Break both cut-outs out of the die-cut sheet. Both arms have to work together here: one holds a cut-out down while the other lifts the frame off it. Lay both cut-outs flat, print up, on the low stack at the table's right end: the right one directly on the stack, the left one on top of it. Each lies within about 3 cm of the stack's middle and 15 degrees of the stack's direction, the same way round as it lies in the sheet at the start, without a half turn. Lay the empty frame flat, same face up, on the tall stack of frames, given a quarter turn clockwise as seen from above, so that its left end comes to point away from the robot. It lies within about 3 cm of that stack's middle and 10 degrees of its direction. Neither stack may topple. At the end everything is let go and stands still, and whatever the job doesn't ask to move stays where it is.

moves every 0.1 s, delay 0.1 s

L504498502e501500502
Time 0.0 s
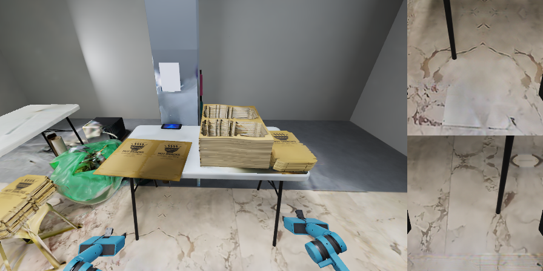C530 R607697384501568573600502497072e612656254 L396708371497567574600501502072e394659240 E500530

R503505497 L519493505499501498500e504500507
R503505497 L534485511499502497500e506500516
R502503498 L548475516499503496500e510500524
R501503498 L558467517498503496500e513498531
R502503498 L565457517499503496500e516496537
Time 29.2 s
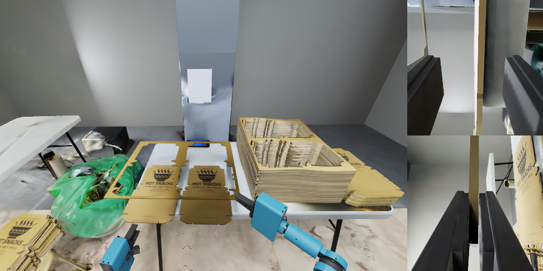C531 R527632363429501571501600500005e625653252 L427673360517501599502600499032e355652243 E500530

R500496499
R501496500 L500501501
R501496500 L499501501
R500497499 L499501500501501501500
R500498499
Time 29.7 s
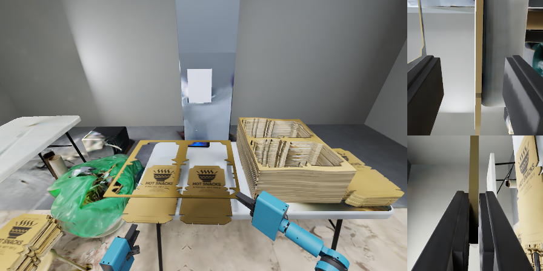C531 R527630363429500571501600500005e625653252 L427674360517500599501600500032e355652243 E500530

R500498500
R500498500
R500497500
R500497499
R501498499
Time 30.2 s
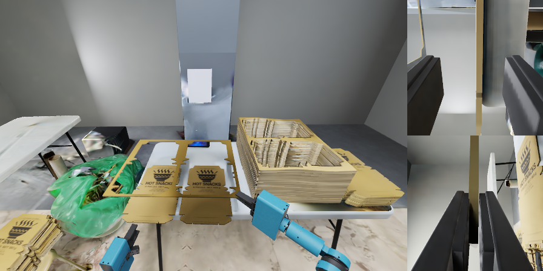C531 R527629363429501571501600500005e625653252 L427674360517500598500600500032e355652244 E500530

R500498500
R500498500
R500498499
R500498499
R500497500
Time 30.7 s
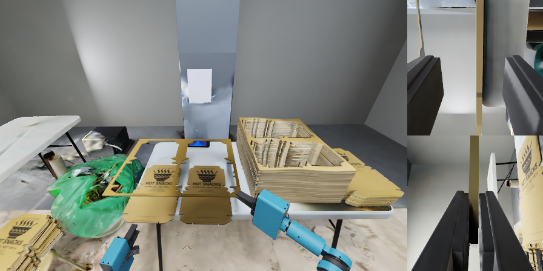C531 R527628362429501571501600500005e625653252 L427674360518500598500600500032e355652244 E500530

hold
hold
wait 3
R501494498 L501501506
R501489497 L501501512
R501486496 L501499514
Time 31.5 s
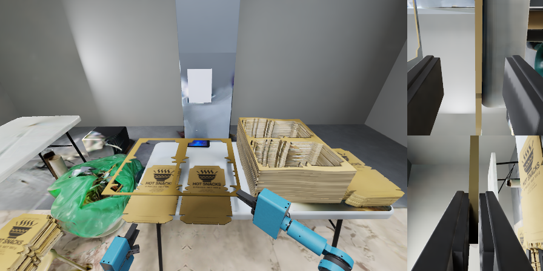C531 R527625362429501571501600500005e625653253 L427674362518499598500600501032e355652245 E500530

R501486496 L502499514
R501487496 L502500514
R501491497 L501500510
R501490497 L501499510500501500495
R501488497 L502500512500501500495
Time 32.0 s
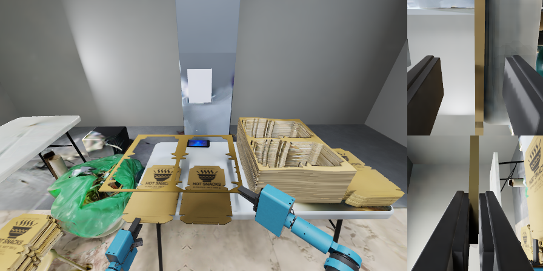C531 R528619360429501570501600500005e626653254 L428674368518500598500600501031e357652250 E500530

R501486496 L502499514
R501489497 L502499511
R501490497 L501500505500500500485
R501490497 L500500500500500500485
R501493498 L500500500500500500493
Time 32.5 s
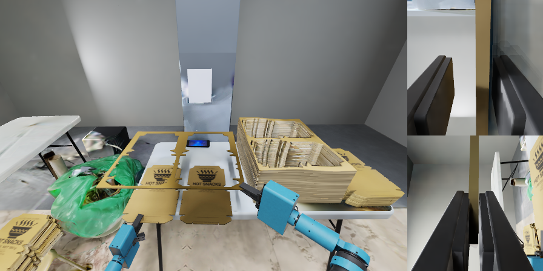C531 R528613358429501571501600500005e626652256 L429674372519499598500600501018e358652253 E500530

R501493498 L500501500500500500484
R501492497 L500500500500500500485
R500492498
R500497499 L500497500
Re506497503 L500494500
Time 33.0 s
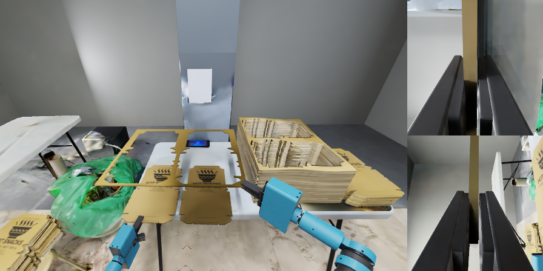C531 R529610357429501571501600500005e626652258 L429674372519500598500600500004e358652253 E500530

Re506497503 L500494500
L500494500
L500494500
L500495500
L500496500
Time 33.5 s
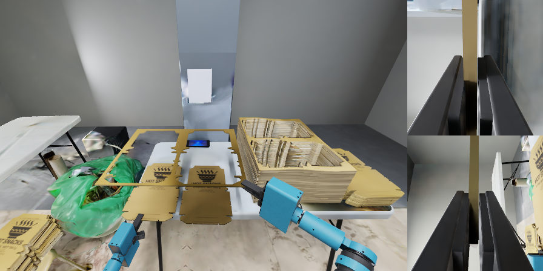C531 R529609357429500571501600500005e628651258 L429671373519500598500600500004e358652253 E500530

L500496500
L500496500
L499497500
L500497500
L500497500
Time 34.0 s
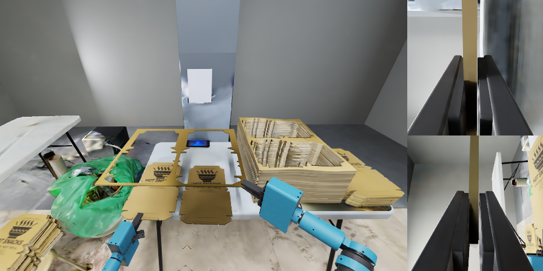C531 R529609357429500571501600500005e628651258 L429669372519500598500600500004e357652252 E500530

L500498500
Re505497503 L500498500
Re505497503 L500498500
L500497500
L500497500
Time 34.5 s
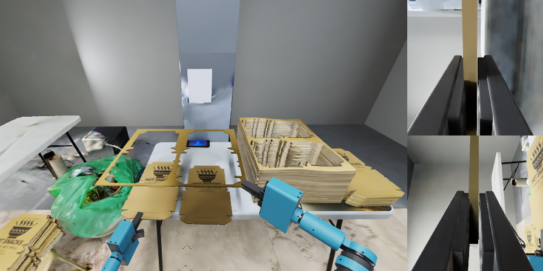C531 R529610357429501571501600500005e629650259 L429668372519500598500600500004e357652252 E500530

L500498500
L500498500
L500497500
L500497500
hold
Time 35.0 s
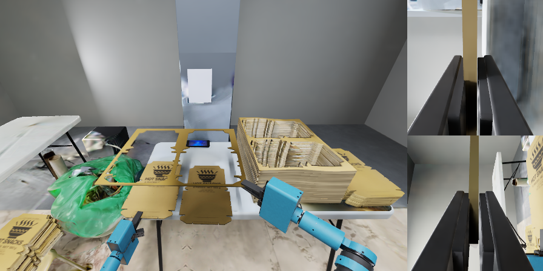C531 R529609357429500571500600500005e628651258 L429667372519500598500600500004e357652252 E500530

hold
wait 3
R505500498500506500497 L505500500
R509500494500511500497 L510500500
R509499492500512501497 L513500499
R509500493500513501497 L513500499
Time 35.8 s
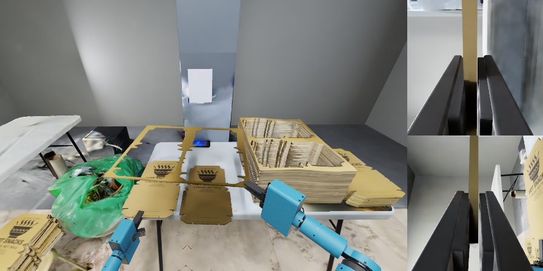C531 R532609356437500578501600501005e620654252 L431666373518500598499600500004e359653252 E500530

R510500493499513501497 L513500500
R510500494499513501497 L513500500
R511501496500515500497e457506470 L513500500
R511502498500516500497e445505465 L513500500
R511502501499516501497 L512500499
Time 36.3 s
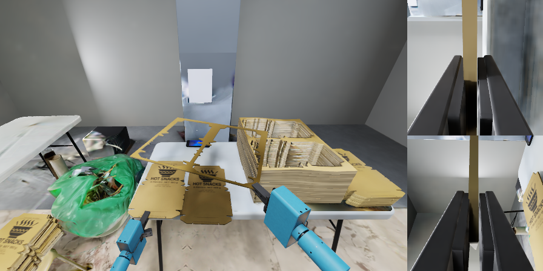C531 R538609354460500592501600501005e599659237 L438667372518500598499600500004e365655252 E500530

R511502503499516501497 L512500499
R510502505500516501497 L513500500
R510503506500515501497e468495491 L513500500
R509503508499513500497e482497504 L513499500e516506496
R508501509500512499497 L513499499e516506495
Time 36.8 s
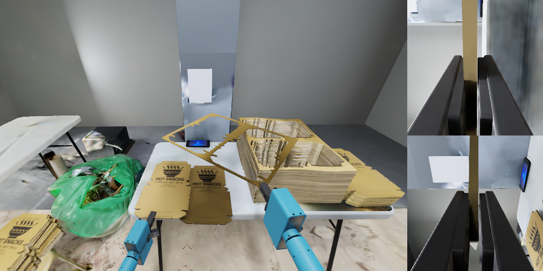C531 R545610356489500599500600500005e575658226 L445667372519500598499600500004e370657253 E500530

R507501510500512500497 L512500499
R507502510500511500497e492500516 L513500500
R506502511500511501497e503503525 L514500500
R506500512500510499497 L514500499
R505500512500510499497 L514500499
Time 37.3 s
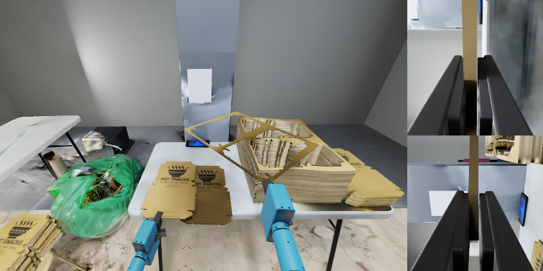C531 R549611361511501599499600499005e569657233 L451667372518500598500600500004e378659252 E500530

R504500510501508500497e503501525 L512500500
R504501510500507500497e510502531 L511500500
R505500513500508499497 L513500500e517504496
R504499513501509500497 L515500499e519504495
R504501510500507500497e505498528 L511500499
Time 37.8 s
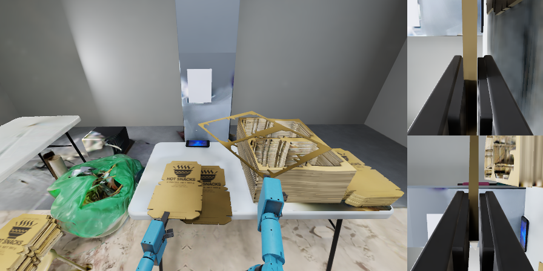C531 R552612367527501596499600500005e568656245 L459667371519500598500600500004e384661252 E500530

R503501511500506500497e510498532 L511500500
R504499513501507499497 L513500500
R504500513501508499497 L515499500
R503500510500506500497e505495528 L512500499
R502500511500506500497e510494533 L511500499
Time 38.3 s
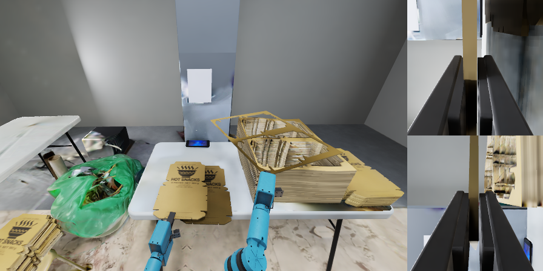C531 R554613373540501592499600499005e567653257 L465667371518500598500600500004e391661251 E500530

R503500513501506499497 L513500500
R503500514500506500497 L515499500e519501497
R503501513500507500497e501489529 L515499499e519501496
R503501513500507500497e505488533 L514501499
R502498510501504499497 L510500500
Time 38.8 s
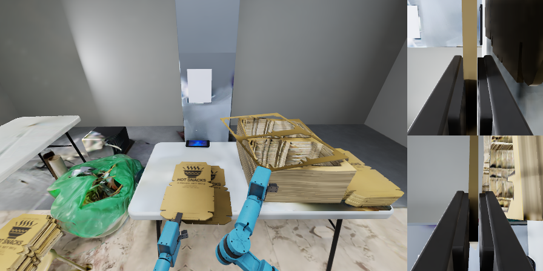C531 R556614380550502586498600499005e568649272 L472667370519500598499600500004e398662251 E500530

R502499510500504500497 L510499500
R502501512500506500497e500488524 L513500500
R502501513500506500497e502485528 L515500500500499499496
R503499514500505499497 L514499499
R503500514500505500497 L515499499
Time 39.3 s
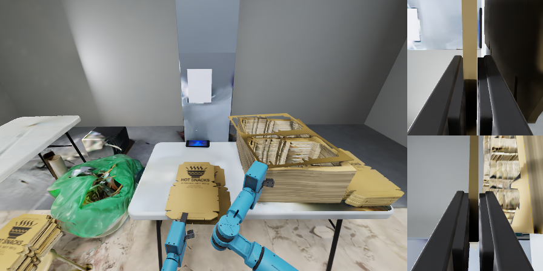C531 R557615386558501581499600499005e568643283 L478667370518500598500600500004e404662252 E500530

R502500509500504500497 L510500500
R501500509500504500497e501486521 L510500500
R502501512500505501497e501482525 L513501500499500501496
R503498515500506500497 L515501499
R502500511500505500497 L512500499499500500496
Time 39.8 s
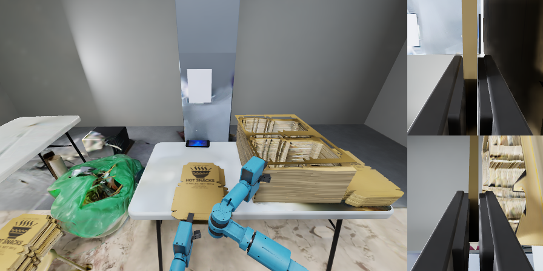C531 R559616392565502576498600499005e567637292 L484667370517501598499600499004e410661252 E500530

R500499506500502500514 L511500500
R500500503500501500507e505492512 L512501500498500500496
R500501501498501501510e507491513 L513501500
R501498501496500502507 L513500499e508498505
R500500501492500508500 L509500499499500500514
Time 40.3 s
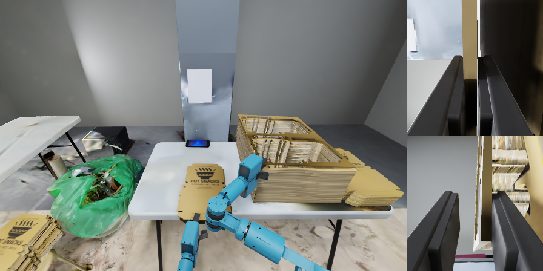C531 R559616395568505573497600497018e566631298 L491668370517504598499600496004e416660252 E500530

R500501500488500512500 L505500500499500500506
R499500500487500513500e498483516 L502500500498500500510
R499500500487500513500e501480520 L501500500496500500507
R500497501487500512500 L500501500489500502500
R499499500487500513500 L500502499483500503500
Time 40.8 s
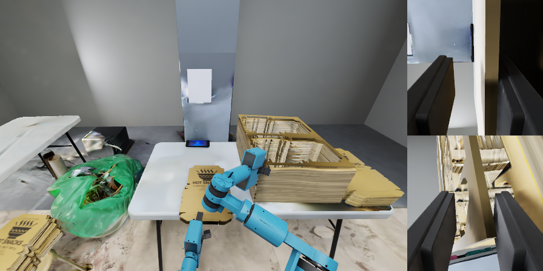C531 R559617395564535568476594474020e565625304 L493668370518510598497599490020e419660252 E500530

R496499497491500509500 L500501498481500501500e518497495
R494499495495500505500e504489511 L501500499482500501500e512496512
R492500493e507492509 L503498500483500502500
R494497493 L502498500482500502500
R492499491 L501498495489500501500e502497520
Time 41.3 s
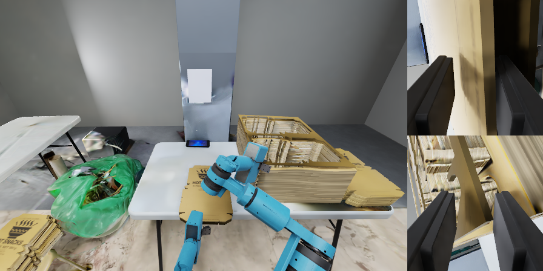C531 R557617392559551563465586463021e564618309 L492670369515544588491590457020e428658250 E500530

R491499491 L501496492496500499500e488502516
R493495492500500500505e503494506 L499499490
R494493493500500500505e505491509 L499498489
R497494498 L499500493
R497495498500500500505 L499500493e492502502
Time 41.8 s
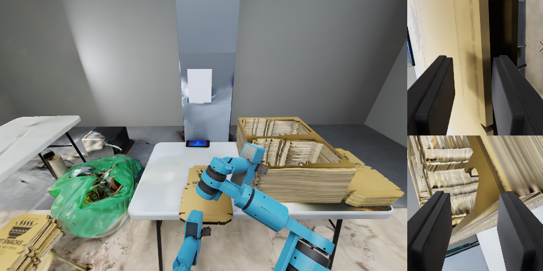C531 R553615388559551563465586463025e564616310 L492668365515550585492586450020e428657254 E500530

R497493497500500500505 L499498492e492502502
R497493497e504493507 L499498493
R497492497500499500505e505491508 L499496492
R497489496500500499505 L499493491
R498494497 L500494494
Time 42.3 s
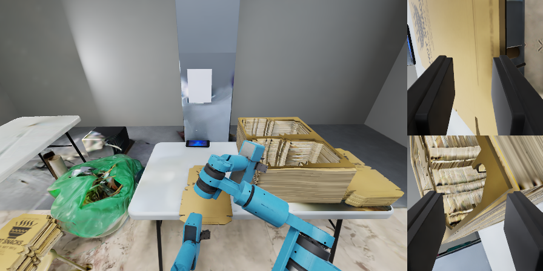C531 R552611387559551563465586464034e564613312 L491667361515550585491586450020e426658253 E500530

L500496496
L499497497
Re506496505 L500497498
Re507495506 L500497498
L500498498
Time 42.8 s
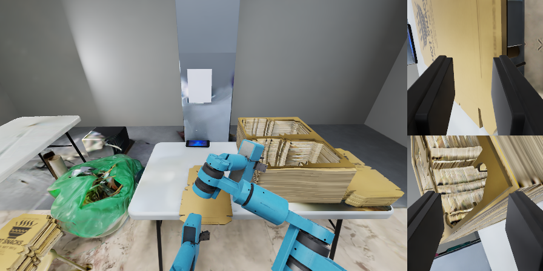C531 R551610386559551563465586463034e564612313 L491665359515550585491586450020e426658252 E500530

L500498498
L500498498
L500498498
L500499498
L500499499
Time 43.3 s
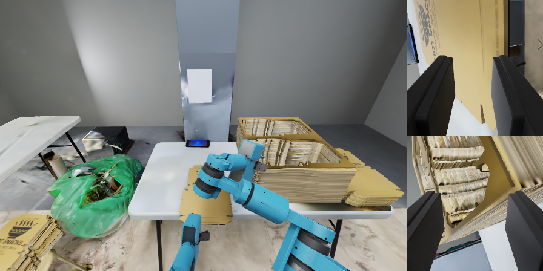C531 R551610386559551563465586463034e565611314 L491663358515550585491586450020e426658251 E500530

Re506496505 L500498499
Re506495505 L500498498
L500499498
L500499499
L500498499
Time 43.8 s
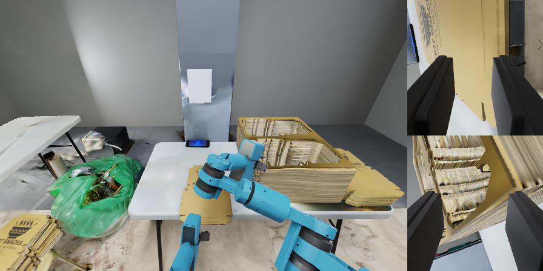C531 R551610386559550563465586463034e566610315 L491662357515550585491586450020e426658251 E500530

L500498498
hold
hold
hold
hold
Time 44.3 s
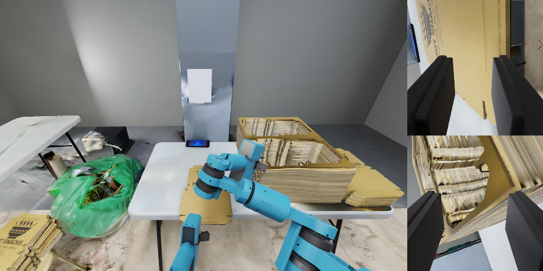C531 R551610386559551563465586463034e566610315 L490662357515550585491586450020e425659250 E500530

hold
L490504501501498500500e492503496
L464515504504495498500e472509486
L434525505508493497500e446514473
L411527502511492498500e425512464
L404519496513495499500e414505460
L410508491514500501500e412496461
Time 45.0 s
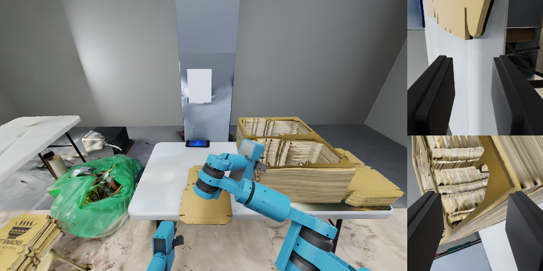C531 R551610386559551563465586463034e566610315 L461669359509537593501593463020e403662240 E500530

L427500487512504503500e420488466
L448496487508506503500e437485475
L471496491505505502500e461488486
L489499496e485495495
L498500499
